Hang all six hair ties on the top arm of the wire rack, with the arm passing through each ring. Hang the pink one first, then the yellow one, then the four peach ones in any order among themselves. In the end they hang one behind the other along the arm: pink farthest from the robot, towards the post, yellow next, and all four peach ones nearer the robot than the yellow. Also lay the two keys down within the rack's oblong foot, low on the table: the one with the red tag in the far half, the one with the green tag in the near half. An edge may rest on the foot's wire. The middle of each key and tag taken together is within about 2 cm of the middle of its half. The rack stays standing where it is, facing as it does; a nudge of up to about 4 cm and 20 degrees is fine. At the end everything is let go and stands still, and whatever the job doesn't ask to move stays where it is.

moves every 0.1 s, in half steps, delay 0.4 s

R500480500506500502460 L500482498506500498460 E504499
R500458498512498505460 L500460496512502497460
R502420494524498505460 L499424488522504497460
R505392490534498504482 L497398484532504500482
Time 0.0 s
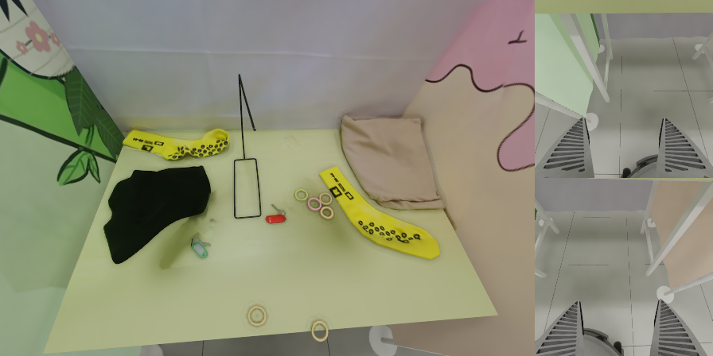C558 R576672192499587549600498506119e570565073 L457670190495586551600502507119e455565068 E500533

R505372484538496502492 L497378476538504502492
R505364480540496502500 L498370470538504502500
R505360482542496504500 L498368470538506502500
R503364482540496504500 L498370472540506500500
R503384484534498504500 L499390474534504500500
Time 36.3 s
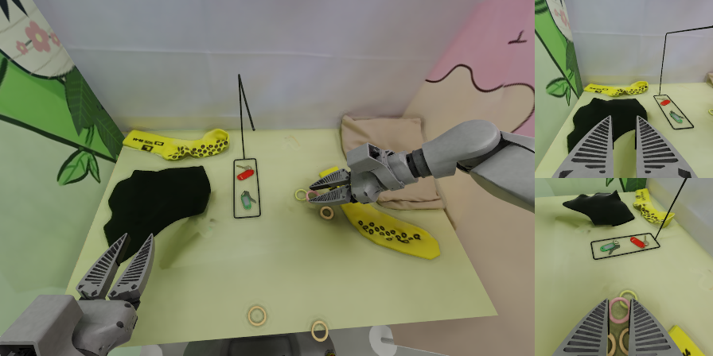C558 R539634321435575513518499598033e598545228 L446610282500541591600500500037e446545123 E500554

R447444455512534531490
R440438457516534531490
R438434458518534531490
R436432462520536531490
R438428468522538527490e440536392
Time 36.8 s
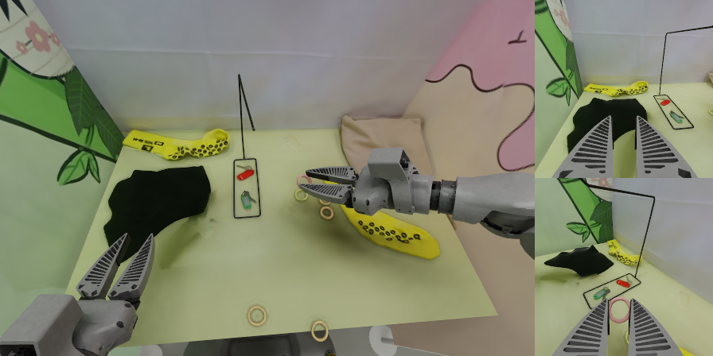C558 R529612320425550544550498587033e612549201 L446610282500541591600500500037e446545123 E500554

R440424470524538527490
R443420475525540525490
R447420479527540524490
R453416483529540522490
R461420488529540520490
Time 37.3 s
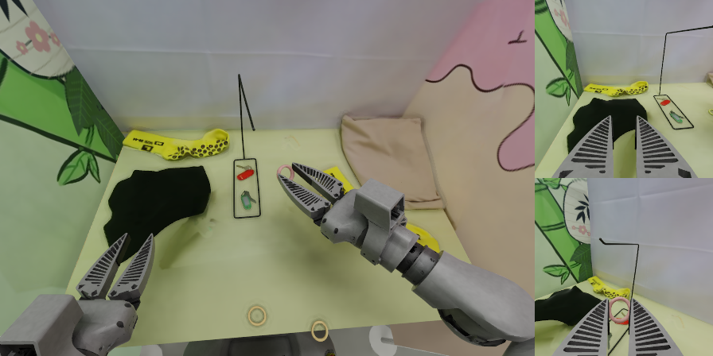C558 R515595314437521575576497565033e605556176 L446610282500541591600500500037e446545123 E500554

R472430492525534515490
R480436497521530513490
R492450502514520509490
R496464502510512507490
R502478502506508502490
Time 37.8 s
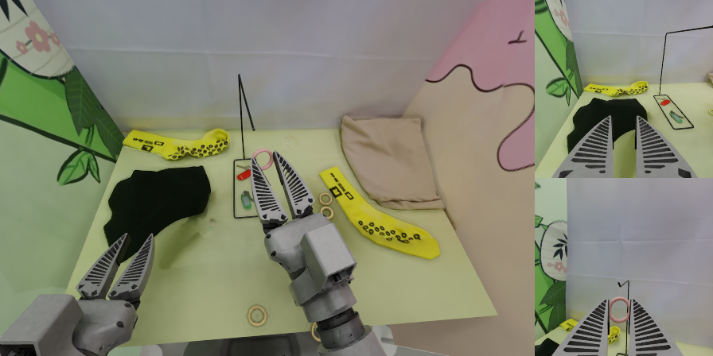C558 R503578309466492594594498534033e580562162 L446610282500541591600500500037e446545123 E500554

R502488502
R502492502
R502494500
R502494500
R502494502
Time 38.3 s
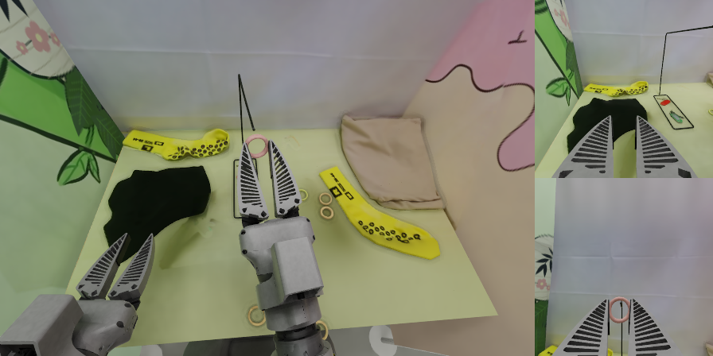C558 R501570308479482596598499521033e568563162 L446610282500541591600500500037e446545123 E500554

R502496500
R502496500
hold
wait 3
R499498512
R497498522
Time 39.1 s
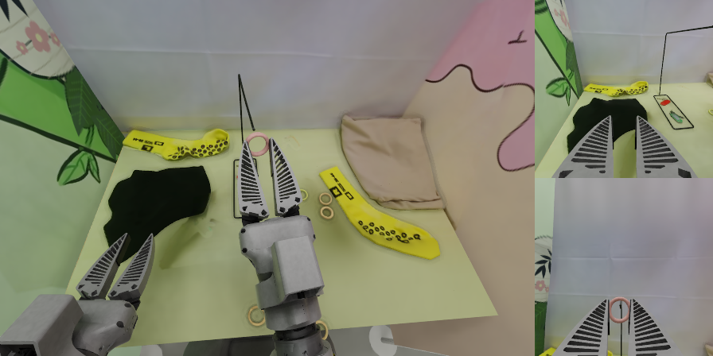C558 R501569308480481596598500521033e567563162 L446610282500541591600500500037e446545123 E500554

R492502538
R491506548
R493510552
R493516552
R491514552
R491510552
R493504554
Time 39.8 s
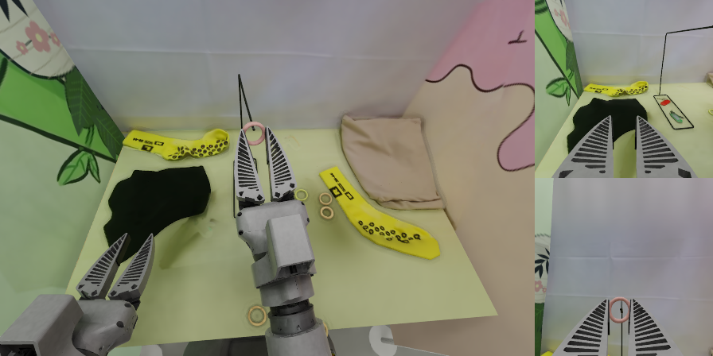C558 R499569315479481596598499521032e565564168 L446610282500541591600500500037e446545123 E500554

R493500556
R491498556
R491498554
R491500552
R491502548
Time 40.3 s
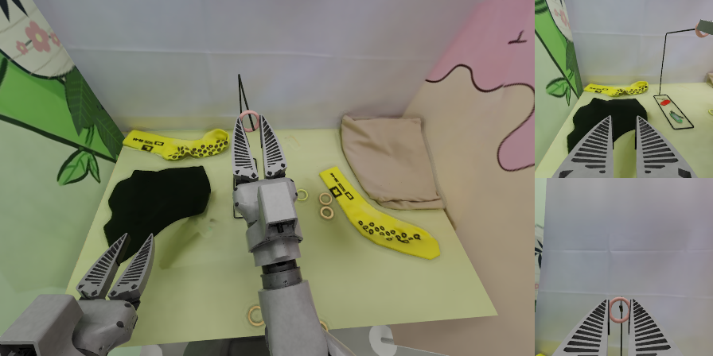C558 R497574327479482596598499521032e560565179 L446610282500541591600500500037e446545123 E500554

R494500538
R498498528
R501498516
R502498508
R502498504
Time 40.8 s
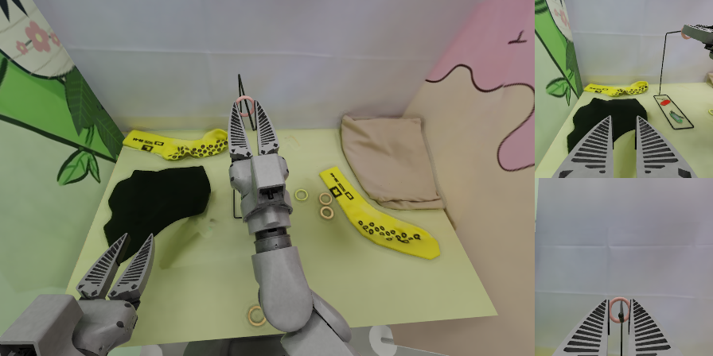C558 R494575339479481596598499521032e554564190 L446610282500541591600500500037e446545123 E500554

hold
hold
hold
hold
hold
